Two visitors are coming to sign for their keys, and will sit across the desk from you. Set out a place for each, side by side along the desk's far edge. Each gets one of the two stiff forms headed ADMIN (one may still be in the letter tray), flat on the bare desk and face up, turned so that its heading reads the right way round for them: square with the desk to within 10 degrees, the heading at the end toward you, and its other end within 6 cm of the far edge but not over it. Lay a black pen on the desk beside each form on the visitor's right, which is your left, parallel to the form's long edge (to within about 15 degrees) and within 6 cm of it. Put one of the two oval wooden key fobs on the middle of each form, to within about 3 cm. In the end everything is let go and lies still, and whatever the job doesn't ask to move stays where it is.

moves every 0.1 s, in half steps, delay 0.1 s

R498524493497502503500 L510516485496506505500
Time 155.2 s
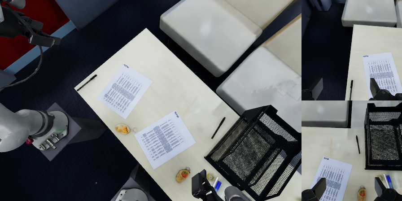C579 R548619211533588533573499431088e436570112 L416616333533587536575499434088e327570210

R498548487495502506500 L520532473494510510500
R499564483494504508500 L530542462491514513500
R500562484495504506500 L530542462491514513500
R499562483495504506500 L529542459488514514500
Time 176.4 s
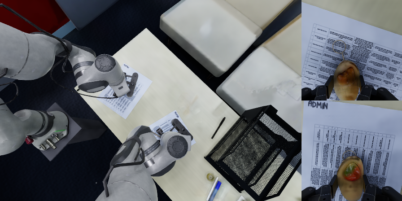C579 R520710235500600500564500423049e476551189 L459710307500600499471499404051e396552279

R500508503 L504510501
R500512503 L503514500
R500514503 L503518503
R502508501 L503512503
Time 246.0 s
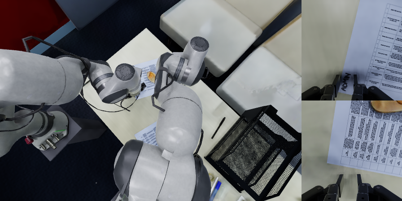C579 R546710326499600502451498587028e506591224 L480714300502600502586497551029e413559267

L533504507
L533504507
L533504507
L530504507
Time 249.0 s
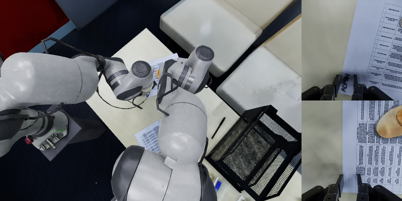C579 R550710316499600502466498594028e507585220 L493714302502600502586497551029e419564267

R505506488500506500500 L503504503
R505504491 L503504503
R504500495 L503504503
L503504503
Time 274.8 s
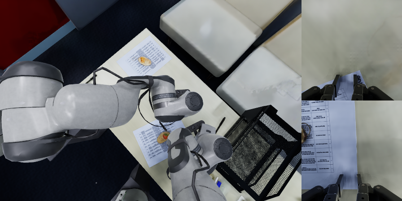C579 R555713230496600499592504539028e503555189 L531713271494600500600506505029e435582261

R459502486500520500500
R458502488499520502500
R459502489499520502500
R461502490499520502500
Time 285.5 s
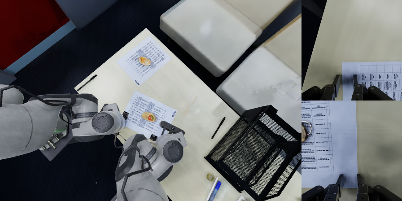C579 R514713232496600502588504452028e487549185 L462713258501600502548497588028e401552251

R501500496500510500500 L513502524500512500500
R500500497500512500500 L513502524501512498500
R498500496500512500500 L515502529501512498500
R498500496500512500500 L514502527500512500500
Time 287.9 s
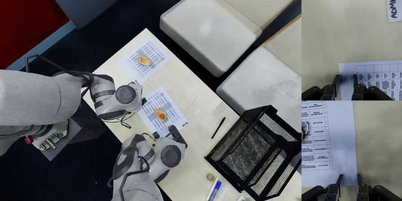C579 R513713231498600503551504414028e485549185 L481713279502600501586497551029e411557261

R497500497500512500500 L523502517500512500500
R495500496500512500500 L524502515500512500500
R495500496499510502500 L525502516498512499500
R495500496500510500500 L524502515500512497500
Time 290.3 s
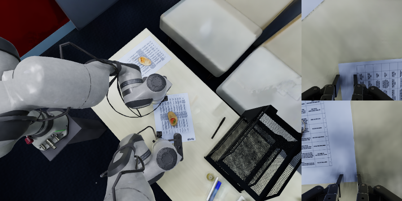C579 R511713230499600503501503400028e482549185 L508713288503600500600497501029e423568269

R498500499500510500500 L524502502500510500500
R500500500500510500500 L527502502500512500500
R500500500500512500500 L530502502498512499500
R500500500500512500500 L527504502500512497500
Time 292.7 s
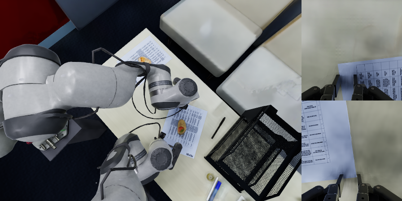C579 R509713230502600503452503412028e478549187 L534713282502600499588497453029e434583271

R499500502498508499500 L519504493498510499500
R500500500498506499500 L516504493500508500500
R499500502500506500500 L515504492500506500500
R500500500500506500500 L518502491498508499500
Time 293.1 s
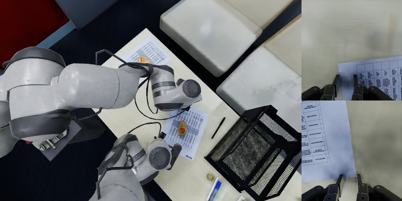C579 R509713230502600502447503415028e477550187 L537713281502600498585498448029e435585271

R499500502500506500500 L519504490498508499500
L511504493
L505504497
L504504498
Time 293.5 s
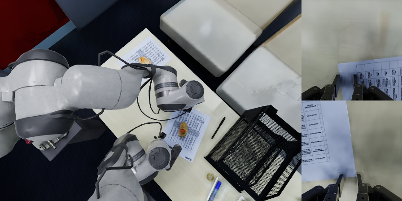C579 R509713230503600502445503417028e477550187 L539713280502600498583497445029e436587271

L504504498
L504504498
L504502498
L504502498
L503504500
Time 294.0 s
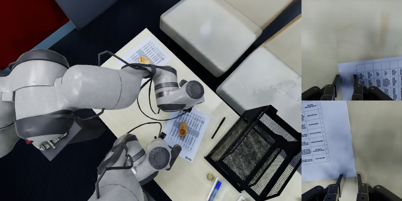C579 R509713230503600502445503417028e477550187 L539713280502600498583497445029e436587271

L503504500
R502500501 L503502500
R502502501 L503502500
L508502496
L512502495
L518504491501504498500
L522504490
L518504491
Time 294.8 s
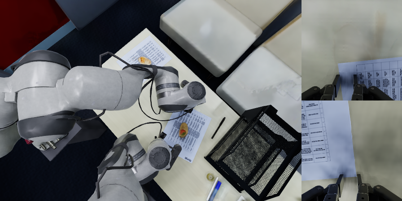C579 R509713230502600502445503417028e477550187 L541713279502600498582498443029e437588270

L516504493
L516504493498502499500
L518504491
L518504491
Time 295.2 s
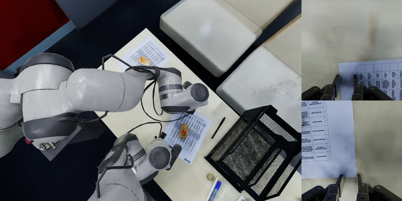C579 R509713230503600502445503417028e477550187 L543713278501600498582498443028e438590270

L518504491500502497500
L518504491
L510504495
L506504500
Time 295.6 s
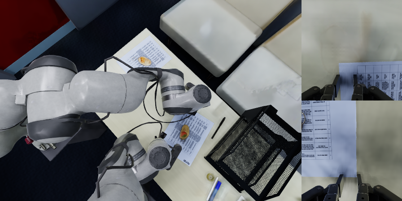C579 R509713230503600502445504417028e477550187 L545713276502600498582497442028e439592269

L504504498
L504504498
L504504498
L504504498
L506504500
L506504500
L504504498
L504504498
R504488498499496502500 L502482501
R510474501499492502500 L499460504
R526468506499480502500 L485448505500508500500
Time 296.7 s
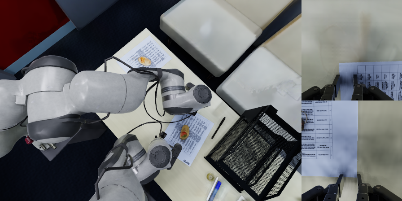C579 R510711231503600501448503415028e478549185 L546711276503600498582497442028e438590269

R538476508499470504500 L472452505500514500500
R554484514497468503500 L480480504500510500500
R551484517497466503500 L495496503
R550488509497466500500 L503500503
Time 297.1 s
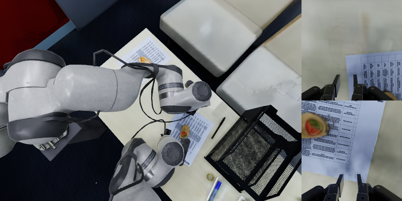C579 R519707234500600500470500405028e483547180 L542706277502600498578497437028e435584270

R551490504499468502500 L503494503
R548492502500466500500 L502492504
R541494501500466500500 L500496503
R539496497500466500500
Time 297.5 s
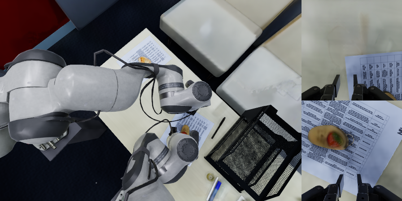C579 R529705234500600499495499400028e485548181 L542705277502600498577497437028e435585270

R546496495500466500500
R552494494502468501500 L479498497500514500500
R549496495502468501500 L455498494502528501500
R547498498502466501500 L444498492500532500500
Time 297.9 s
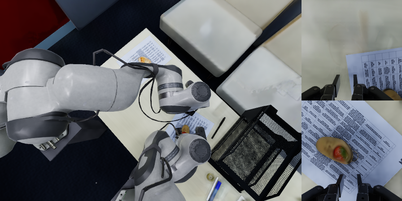C579 R539704232500600499521499402028e487549183 L538705276501600498570498429028e434582270

R545498499502466501500 L447498492501532498500
R544496501502466501500 L450500491501530498500
R544496501502466501500 L449500489502530501500
R546498508502468501500 L455498482502532501500
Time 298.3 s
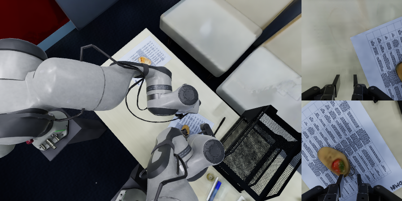C579 R548703232500600499546499411028e489550187 L527705274500600499551499414028e428574270

R551500511500470500500 L458500478500532500500
R557500522500470500510 L465500470500532497500
R559500526502470501510 L469500468501532496500
R559500532503472503514 L479500466501530496500
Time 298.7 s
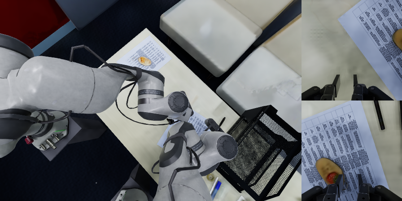C579 R560703236500600499566499424038e492554192 L520705268501600500528500404028e424569270

R558500534502472501506 L483500462500530494500
R557502538502472501510 L489500457501530493500
R556504539502474501505 L489500451501530493500
R557504538502486501506 L493500444501532493500
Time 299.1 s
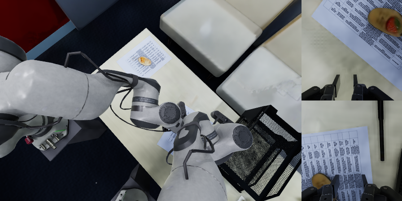C579 R572704243500600499580499440049e497559199 L517705259505600500504499400028e422567268

R554502541 L495498444500532494500
R552504541 L497498445500530494500
R553506542 L497498445501530493500
R554506541 L495500444501532493500
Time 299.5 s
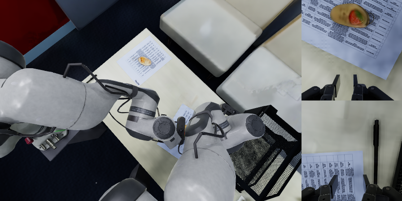C579 R581704250500600498581499441050e502565205 L516705248508600498483500402028e421566266

R555504544e537534518 L494502442501530493500
R549504539e535530514 L496500446500530494500
R542504531 L496500452500528494500
R527502520 L497500469500518497500
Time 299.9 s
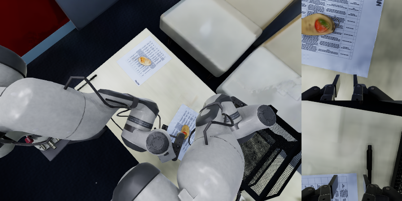C579 R592706258500600499581500441050e508572210 L515705234512599496457501410028e421565263

R511500512 L499500476501516496500
L499500476501518496500
L499502473498516496500
L500502484498510499500
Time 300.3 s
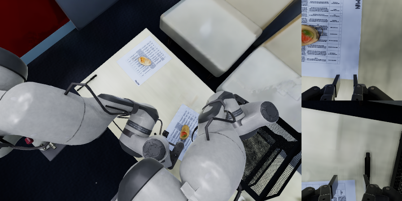C579 R594706260500600498581499441050e509574211 L514704229514599494446503416028e421565263

L502508491
L501512493500502500500
L502514491
L504514493
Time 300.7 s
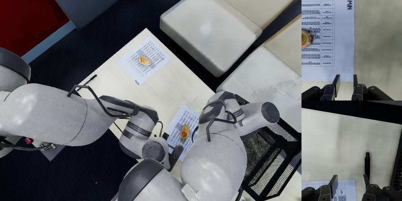C579 R594706260499600499581500441050e509574211 L514706227514599494444503417028e422566262

L504514493500500497500
L502510494
L501506498
hold
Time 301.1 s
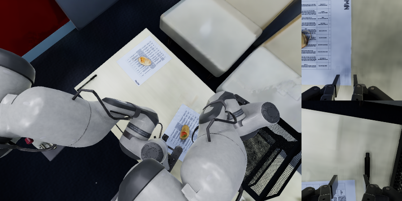C579 R594706260499600499581500441050e509574211 L514708226515599493444503417028e423567262

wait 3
R504504498 L501506498
R508506496 L501512498
R511508496 L500514497
R513508498 L501512498
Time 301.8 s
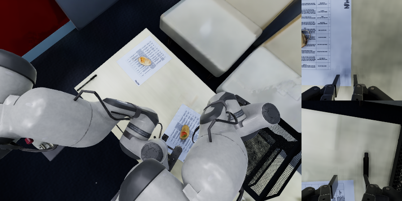C579 R595706259499600499581500441050e510574211 L514710226515599494444503417028e424568261

R511510499 L501510498
R510508498 L501510498
R511508496 L501510498
R513508498 L502506501
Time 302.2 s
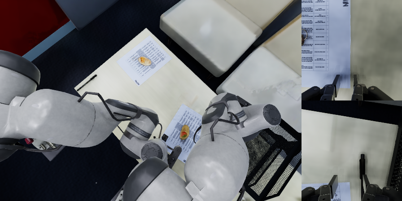C579 R597708258499600499581500441050e511576211 L514712226515599494444503417028e425569261

R511508499 L502504501
R508512499 L503506500
R506514500500502500500 L501510498
R504516501 L501510498
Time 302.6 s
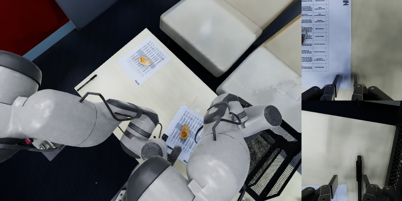C579 R598710258499600499580500440050e513577211 L514713226515599494444503417028e425570261

R504516501 L500508500
R500500500 L500500500
R500500500
hold
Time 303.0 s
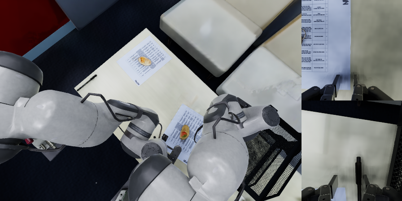C579 R598711258499600500580500440050e513578212 L514713226515599494444503417028e426570261

hold
L500502500
hold
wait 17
R500500500500500500460
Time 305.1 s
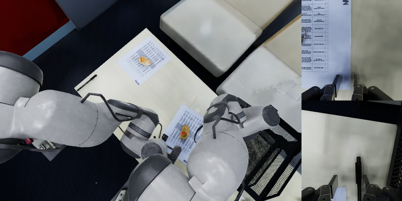C579 R598711258499600499580500440050e513578212 L514713226515599494444503417028e426570261

R500500500500500500460
R500500500500500500460
R500500500500500500463
R497502500500500500472
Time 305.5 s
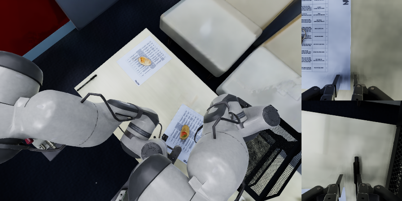C579 R599711258500600499580500440020e513578212 L514713226515599494444503417028e426570261

R497502500500500500481
R497502500500500500490
hold
hold
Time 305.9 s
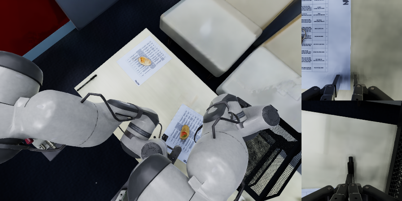C579 R598711258499600499580500440000e513577212 L514713226515599494444503417028e426570261

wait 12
R500490500
R500478500
R497462503
R495454506
R491456508
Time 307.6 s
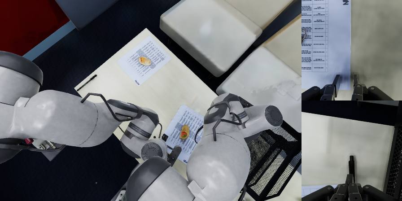C579 R598706259499600500580501440000e512575211 L514713226515599494444503417028e426570261

R494460508
R497476503
R501488498
R503498497
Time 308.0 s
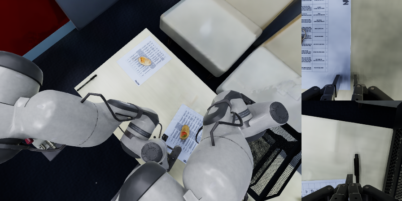C579 R596701259499600500580501440000e510572209 L514713226515599494444503417028e426570261

R504496501
R504494501
R503496500
hold
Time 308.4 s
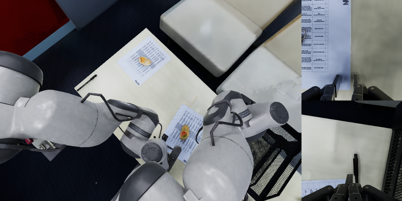C579 R597701259500600500580500440000e510573209 L514713226515599494444503417028e426570261

hold
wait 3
R504512498500500500514
R508524496500500500513
R511534496500498500525
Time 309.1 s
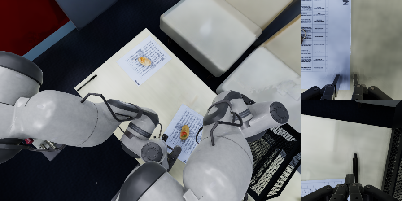C579 R597703259499600499580500440012e510573210 L514713226515599494444503417028e426570261

R513534500503498500516
R509526502503500500517
R506522502503500500510
R503522503
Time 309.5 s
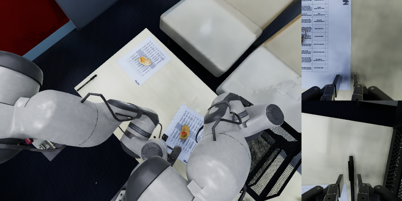C579 R599708258500600499580500440031e512577211 L514713226515599494444503417028e426570261

R502522504
R503522503
R503522503
R503514503
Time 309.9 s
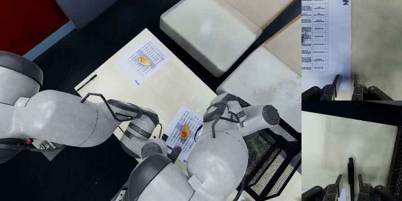C579 R599712258500600499580500441031e513578212 L514713226515599494444503417028e426570261

R503506503
R502500504503500500469
R499500502502500501469
R500502500500500500472
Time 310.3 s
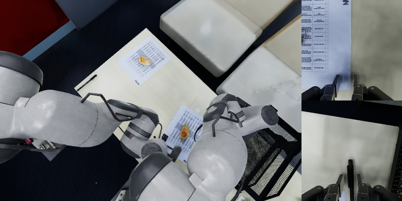C579 R599713258499600500580500440019e514579213 L514713226515599494444503417028e426570261

R500500500500500500481
R500500500500500500489
R500500500500500500489
R500500500500500500489
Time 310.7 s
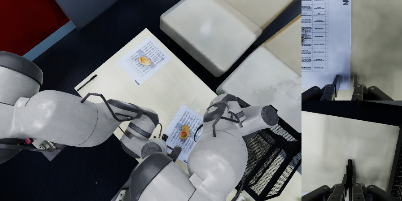C579 R599713258499600500580500441011e514579212 L514713226515599494444503417028e426570261

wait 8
R500490500
R500478500
R496466502
R492464504
R490466505
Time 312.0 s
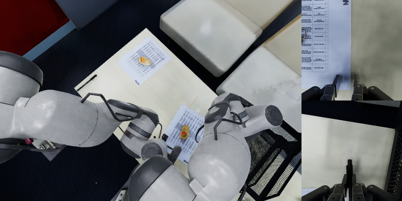C579 R599707259499600500580501441011e513576211 L514713226515599494444503417028e426570261

R492468504
R496480499
R497494497
R497504497
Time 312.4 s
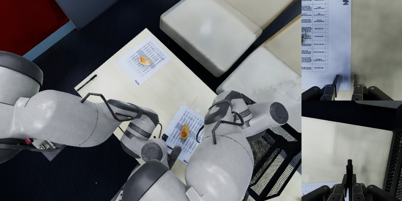C579 R598703260499600500580501441011e511574210 L514713226515599494444503417028e426570261

hold
hold
hold
hold
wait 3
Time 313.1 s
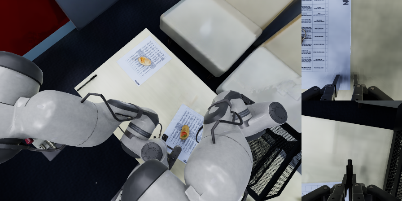C579 R597703260499600500580500441011e511574210 L514713226515599494444503417028e426570261

hold
L502502504
L504502508
L507502519502504501500
L509502529
L511504536502504501500
L510504535500506503500
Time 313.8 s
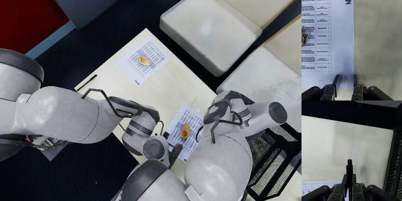C579 R598703260499600500580500441011e511574210 L516713230515599494442504418029e426571263

L508504533
L510504535502504501500
L510504535500506500500
L511504533
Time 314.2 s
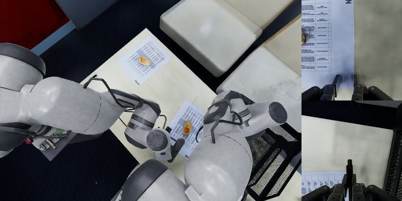C579 R597703260499600500580500441011e511574210 L518713236515599493440503420029e426571267

L511502536502504501500
L510504535502506501500
L510502532502506501500
L513502534500506503500
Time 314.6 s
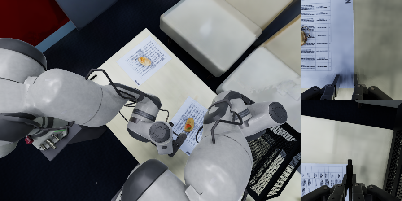C579 R597703260499600500580500441011e511574210 L521713243515599492436504423029e427573271

L513502534500506503500
L514502530
L514504530500504500500
L513502532502506501500
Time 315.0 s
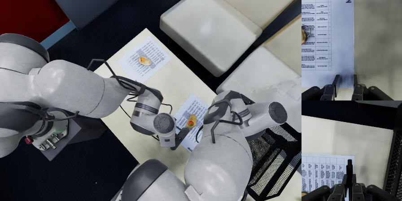C579 R597703260499600500580500441011e511574210 L524713249514599492434503425029e427575275

L514502533502506501500
L514502533502506501500
L514504530
L513502532499504502500
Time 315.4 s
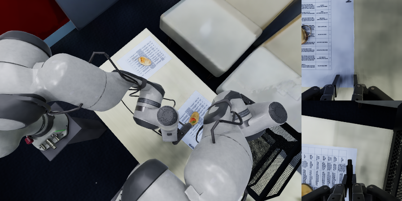C579 R597703260499600500580500441011e511574210 L527713255514599492431504428029e428576278

L509502521
L507502519500504503500
L507502516
L510502519502504501500
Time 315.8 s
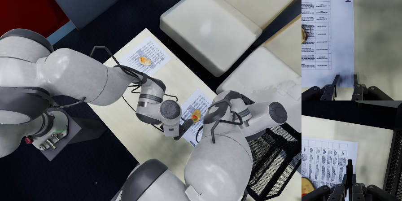C579 R597703260499600500580500441011e511574210 L529713259513599491429503429029e428578280

L505502515
L504502511
L505502512
L507502516500502500500
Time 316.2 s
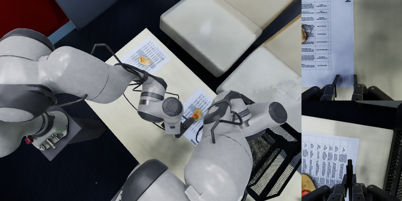C579 R597703260499600500580500441011e511574210 L531713261513599491428503430029e429579281

L507502516
L504502514
L501502508
L499502504
